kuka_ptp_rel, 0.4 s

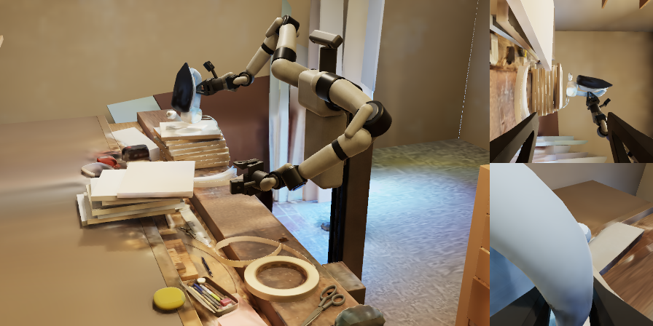R joints -28 128 -65 -118 112 -38 2, 304 -627 388, 79 -55 -27, -57 -82 -1, 28. L joints -26 84 -56 -118 126 28 -42, 367 121 272, 43 -90 0, 1 0 100, 59. Camera 905 1704 913, -32 -88 -34, -94 34 0

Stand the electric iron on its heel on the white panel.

R: PTP_REL {A1 1.29, A2 1.47, A3 5.05, A4 -6.49, A5 -2.96, A6 1.22, A7 4.02}
R: GRIP(0.0)
L: GRIP(59.6)
